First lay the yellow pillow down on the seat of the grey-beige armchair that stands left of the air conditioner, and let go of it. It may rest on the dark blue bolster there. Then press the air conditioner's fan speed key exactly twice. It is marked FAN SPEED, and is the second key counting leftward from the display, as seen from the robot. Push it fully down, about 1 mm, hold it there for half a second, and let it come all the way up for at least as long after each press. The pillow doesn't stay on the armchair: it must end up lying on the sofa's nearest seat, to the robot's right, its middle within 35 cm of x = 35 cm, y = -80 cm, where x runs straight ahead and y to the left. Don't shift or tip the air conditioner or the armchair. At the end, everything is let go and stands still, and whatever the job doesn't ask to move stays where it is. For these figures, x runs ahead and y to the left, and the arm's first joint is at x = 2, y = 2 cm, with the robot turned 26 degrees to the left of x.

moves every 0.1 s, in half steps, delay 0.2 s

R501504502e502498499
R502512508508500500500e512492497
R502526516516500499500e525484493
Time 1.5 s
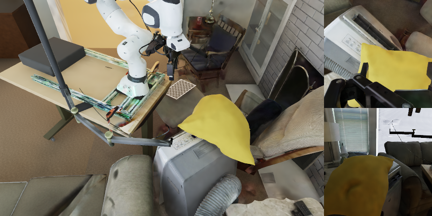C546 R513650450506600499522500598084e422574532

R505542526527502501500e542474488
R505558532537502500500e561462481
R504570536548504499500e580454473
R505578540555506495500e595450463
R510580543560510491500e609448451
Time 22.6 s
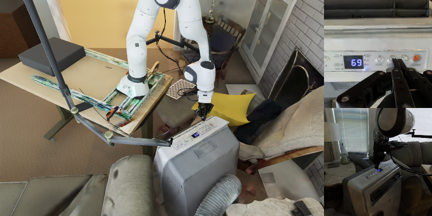C546 R561725444506598483582505556000e509574506

hold
hold
hold
hold
hold
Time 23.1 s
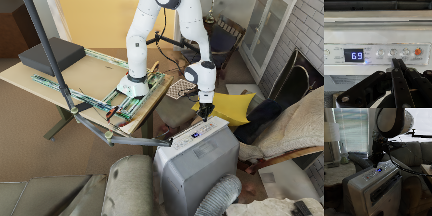C546 R562725442506598481582506557000e510575506

R502514501
R504530499
R507546496
R508560492
R507558488
R507554488
R507542490
R508530492
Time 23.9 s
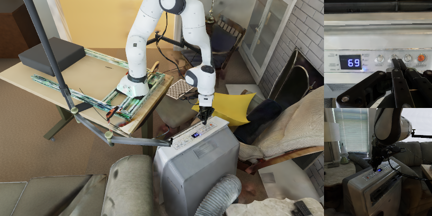C546 R563732442506598481583506556000e515579503

R509522493
R507516496
R507512496
R505512496
R506510498
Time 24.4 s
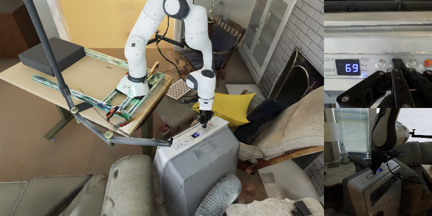C546 R563737441505598480583507556000e519583501

R504512499
R504512499
R503512497
R503510497
R503510497
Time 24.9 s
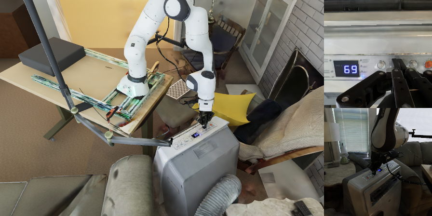C546 R563738440506598480583506556000e520584500

R504508499
R504508499
R504508499
R504508499
R504508499
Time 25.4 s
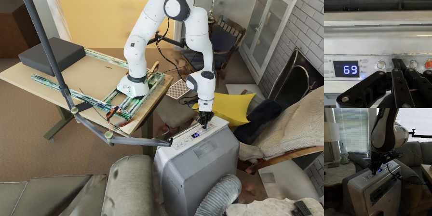C546 R563739440506598481583506556000e520584499

R504508499
R504508499
R504508499
R504508499
R504508499
R504508499
R502498499
R502488501
R502486501
R501484504
R499486504
R498490507
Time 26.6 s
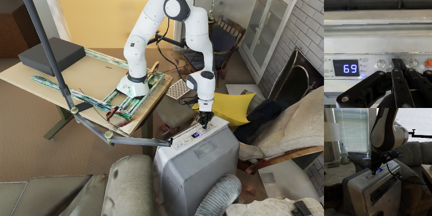C546 R564738440507598480583506556000e520584499

R498492507
R500496506
R499498504
R499500504
R499504504
R499506504
R499510502
R501512502
R501512502
R501510502
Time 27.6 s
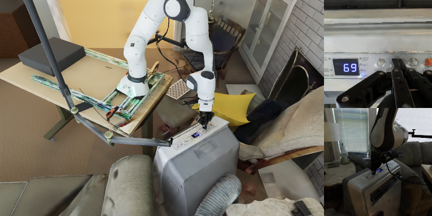C546 R564738440507598480583506556000e520584499

R501510502
R499510502
R499510502
R501510502
R499510502
R499508504
R499498504
R498488507
R497466511
R496446516503498497500
R490416538515500494500
R483394565529500492500
R471390612555502489514
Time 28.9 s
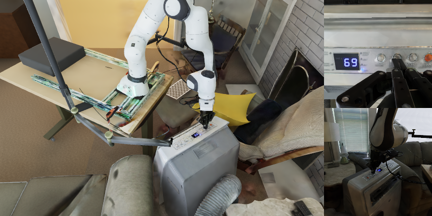C546 R565736439508597479582506557000e518583500

R462392654577502485512
R460430675583500477525
R467464678581500471515
R478508671569500466529
R485542660561500466520
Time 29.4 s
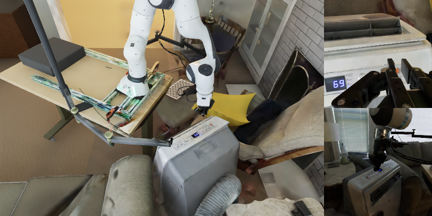C546 R563724457515598513583480552018e504572499

R493580652552500463527
R498608640545500462518
R499636627534500459530
R502654616525500457523
R507658600512500455525
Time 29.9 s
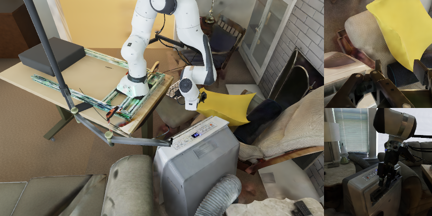C546 R561734486537581545574445538055e508577494

R512656586504498455515
R514644571496498457508
R517630560492498458500
R517610545489498462500
R517594537490498463500
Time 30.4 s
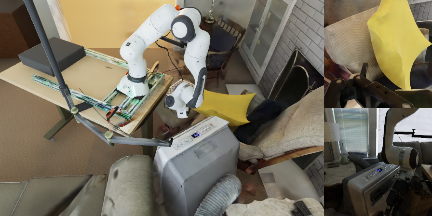C546 R560762505556566550557425535085e529602486

R515572525491498467500e523606473
R516556518492498473500
R514530506495500481500
R515510500496502487500
R513494496499502490500
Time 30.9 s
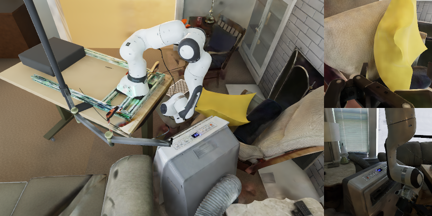C546 R560779512566558547542419541085e537624482

R513484496500502494500
R512482497500502494500
R510482497
R508482498
R504486499
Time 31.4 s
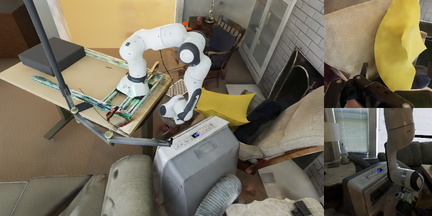C546 R561782512568556546539418542085e538628481

R502488499
R500488500
R498490501
R496492501
R498494501
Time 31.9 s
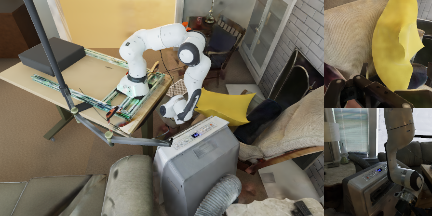C546 R562780512570555546538417541085e537628480

hold
hold
hold
hold
hold
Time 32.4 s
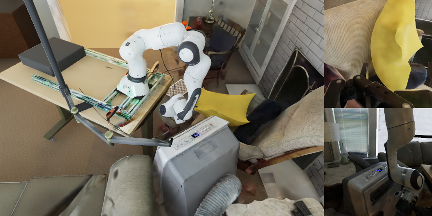C546 R562779512570555546538417541085e537627481

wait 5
R509516518
R519530536502498501500
R531546560
R542564575
R544576583
R547580584500496506500
R536572569500496506500
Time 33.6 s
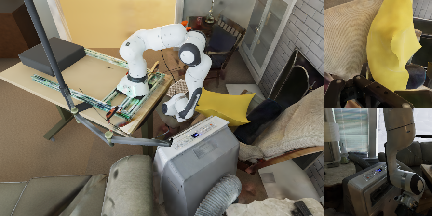C546 R567781519571553546538416540085e538630483

R529560550499496504500
R516546527499498504460
R507536510499498504460
R501528502499498504460
R499522502499498504460
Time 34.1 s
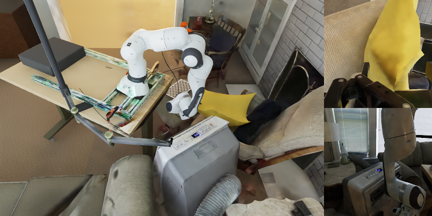C546 R573788529570553547537416539077e541636489

R497518503499498504460
R497514503499498504460
R498512501499498504460
R498506499498498507460
R496488499504500507460
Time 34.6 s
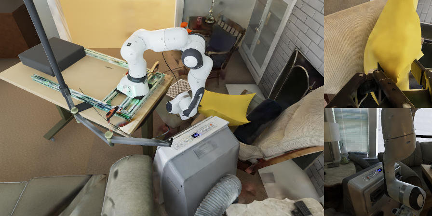C546 R574788530571553547537416539044e541637489

R494468500510500507460
R493434496519500507490
R490404494524500506460
R491366482528496503460
R489338476531494498462
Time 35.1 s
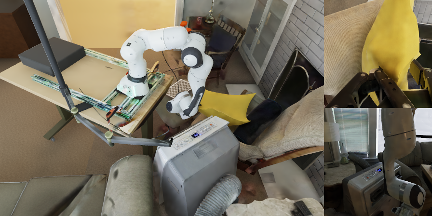C546 R574784530570551549537414536039e540633487

R498304463528488490463
R507280452528484482463
R513272436523484479490e414330474
R514270425519484478490
R518282410515488481490
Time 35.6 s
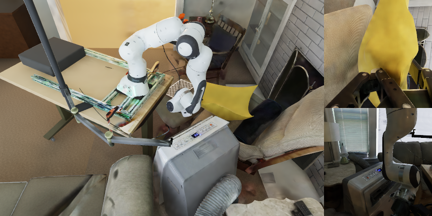C546 R573761523568543559533410527037e533615481

R522292400512490484490
R527304389510496491490
R533314383509498493490
R536322378508502498490
R537330373506506500490
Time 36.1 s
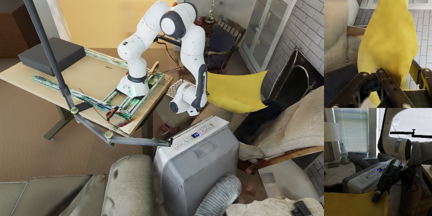C546 R577729501568535564524406526036e517591478

R540336368505508503490
R540340364505510503490
R541344359504510505490
R540348356502512506490
R538348354502514508490
